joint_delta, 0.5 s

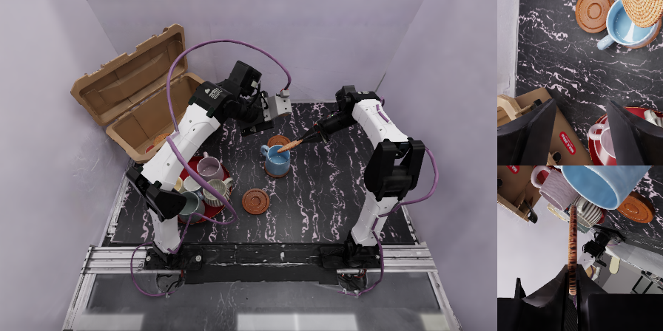R joints 2 114 101 -71 -48 49, 368 -150 197, 5 74 -67, -68 -47 -57, 7. L joints -39 110 130 -69 6 45, 361 18 305, 44 -49 -75, -90 -18 -41, 49. Camera -125 23 852, 51 2 -86, 0 -100 -3

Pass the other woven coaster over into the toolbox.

R575588573637397874493 L504532501517518491501
